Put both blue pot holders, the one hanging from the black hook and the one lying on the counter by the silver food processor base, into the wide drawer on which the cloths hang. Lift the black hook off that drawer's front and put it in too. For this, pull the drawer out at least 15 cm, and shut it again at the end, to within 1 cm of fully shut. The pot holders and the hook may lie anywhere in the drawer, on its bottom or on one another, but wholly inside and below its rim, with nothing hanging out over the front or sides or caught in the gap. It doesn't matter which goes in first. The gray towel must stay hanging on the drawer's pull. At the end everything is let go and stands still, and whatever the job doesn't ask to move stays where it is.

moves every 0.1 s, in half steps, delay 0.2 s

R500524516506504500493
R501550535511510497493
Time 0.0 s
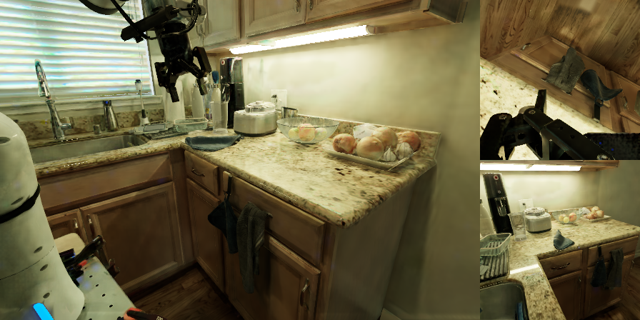C520 R468516401520598493413521544088e386442308

R501572552518514496495
R497562543513512497500
R497564545515514498493
R497564549518516496494
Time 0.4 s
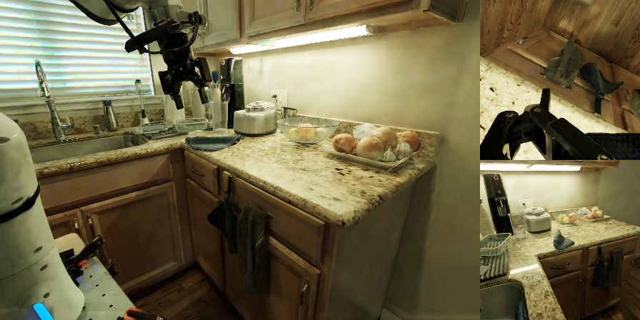C520 R469522405522598497414520547081e387442309

R497572557520518495495
R497556543516514496500
R499560543516514496493
R502562548518516496494
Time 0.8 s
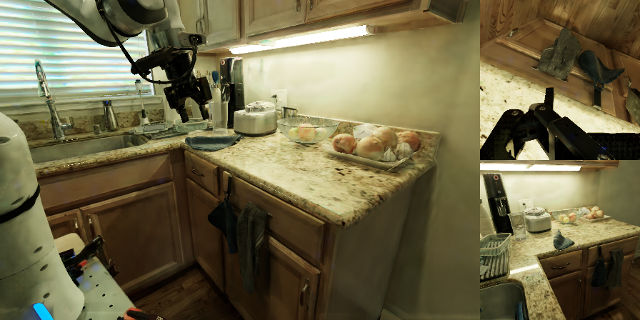C520 R469531412524597503418518554074e389441313

R502572554520518495500
R502558540515514498500
R503562542515514498493
R507564545516516496493
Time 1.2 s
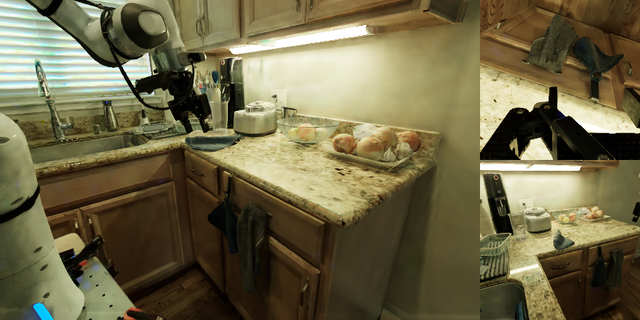C520 R468541419526596509422515560068e391439317

R509572554518518494495
R508558539514514495500
R508562541514514495494
R509564546516514494493
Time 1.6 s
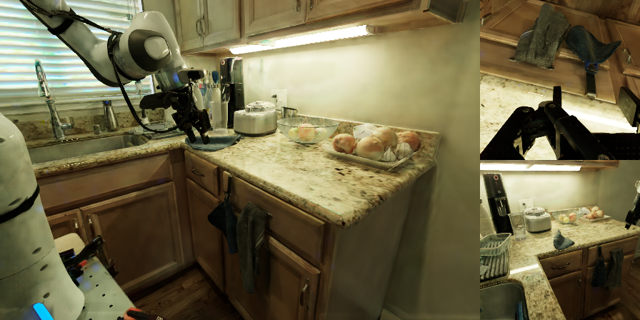C520 R468550426528595515426511566061e395438324

R509572554518516494493
R506560541514512495500
R507564543515514498493
R512566549518516496493
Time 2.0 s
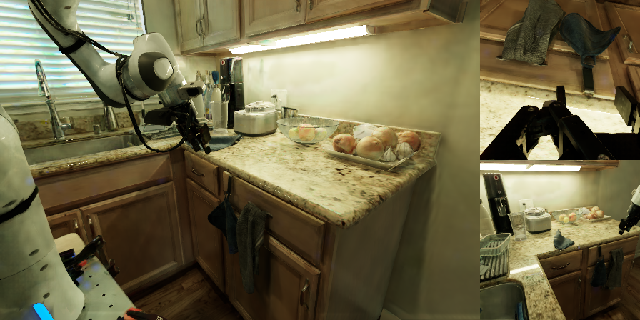C520 R469559432532593520431508572054e401438333

R512566555519516497495
R510550548516512500500
R516550550516510500500
R517536544513506499500
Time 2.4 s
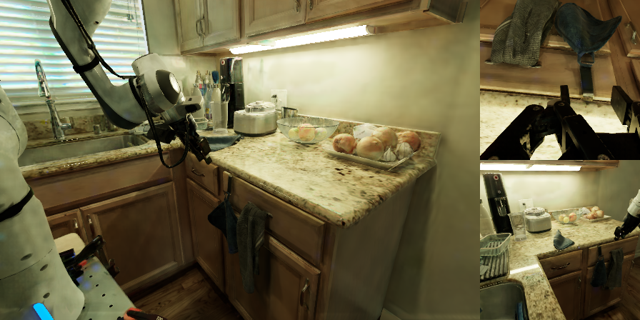C520 R469570437537590525436505577047e410440342

R524548550514506495500
R527558555514506495500
R529554549512506495500
R533554546512504495500
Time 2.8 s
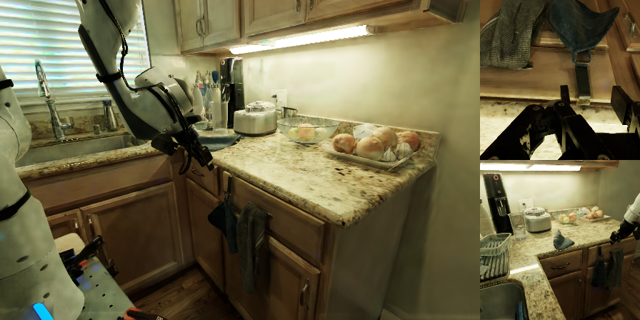C520 R470576441539588529437503578047e420442347

R534548542510504492500
R531542539508504492500
R528534534508502492500
R525526531506502493500
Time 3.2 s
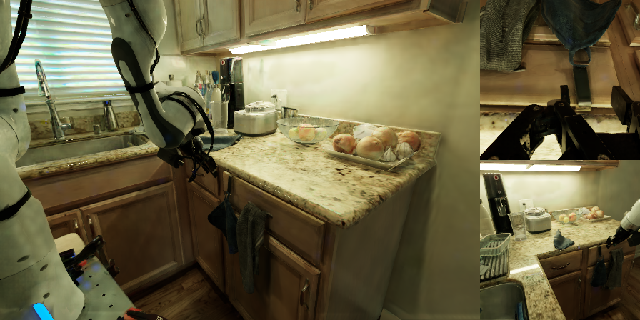C520 R474584445542585532438501579047e430446353

R522520526506502493500
R521516524505502495500
R519514522505502495500
R518514519505502495500
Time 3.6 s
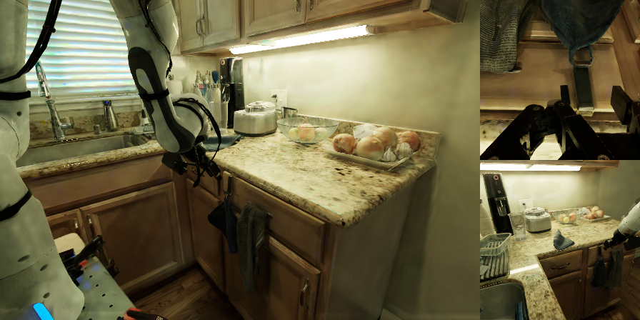C520 R476588447544583534439500579047e435450356

R518514519506500493500
R514510516503500495500
R512506516
R509502513
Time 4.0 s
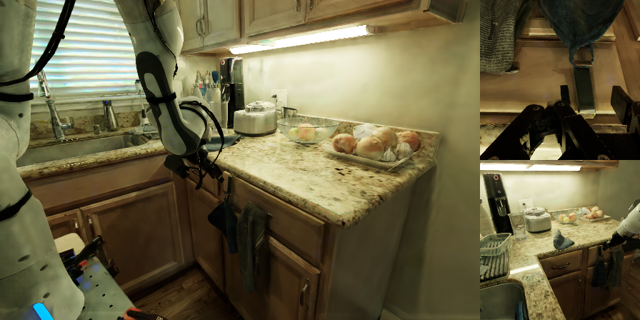C520 R478590449545582535439500579047e438451358

R510498511
R508496510
R508496508
R506498508
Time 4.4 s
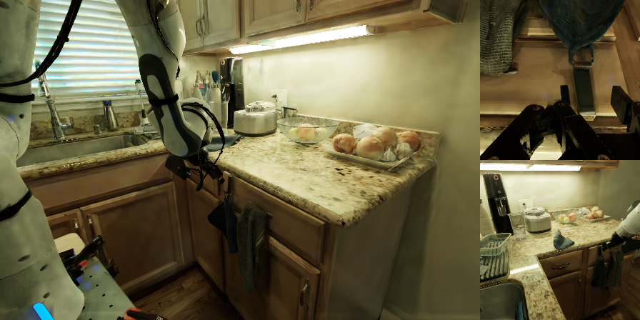C520 R478591449545582535439500579047e439452358

R505500505
hold
hold
hold
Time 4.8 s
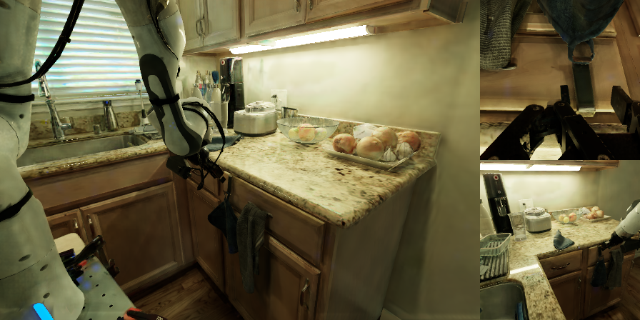C520 R479591450546581536439500579047e439452359

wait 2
R508516508
R518534517
R524550525
R529562530
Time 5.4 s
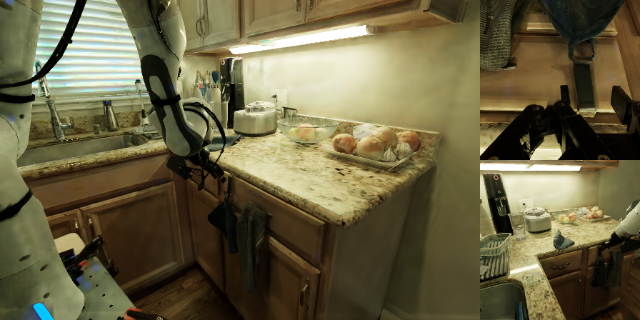C520 R480591451547581536439501579047e440453359

R527560530
R525556529
R522546526
R519540524
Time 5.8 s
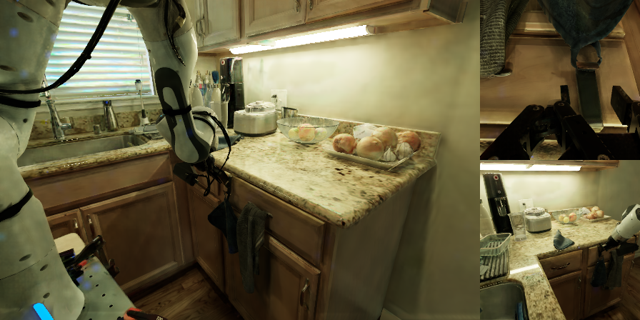C520 R484600454547581535439501579047e446459363

R512526518
R507514512
R502504509502500501460
R501498504502500501460
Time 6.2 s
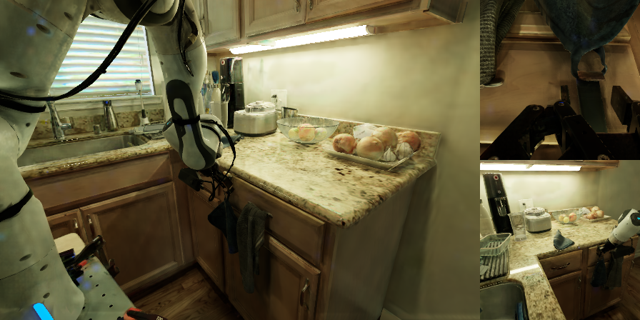C520 R487605456547581535439501579047e450464366

R499496502502500501460
R499498502502500501466
R498498501502500501474
R501498498500500500481
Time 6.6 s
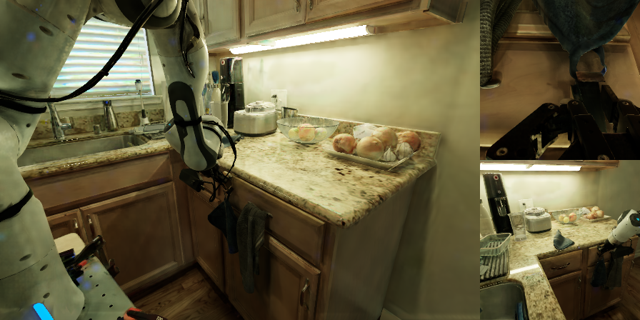C520 R487605457546581536439500579023e451465366

R501498498500500500481
R501498498500500500481
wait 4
R488498489
R477498477
R453498459
R430498442
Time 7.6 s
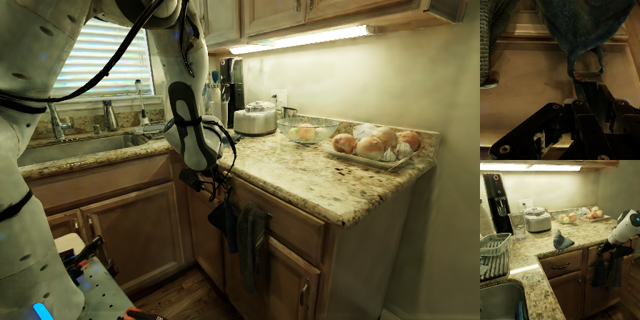C520 R487605457547581536439500579019e451465366

R414498428
R398498415
R390498409
R391498411
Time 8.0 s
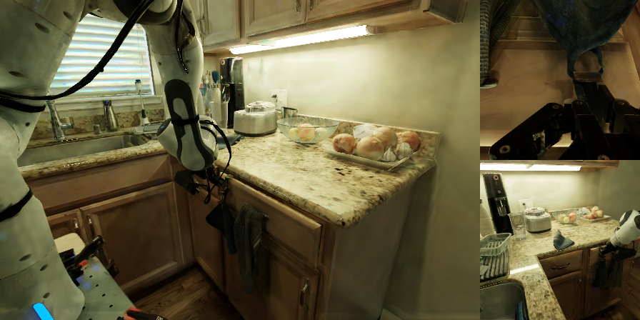C520 R481605453548579537439500579019e448462365

R389498411
R391498411
R396498415
R394498414
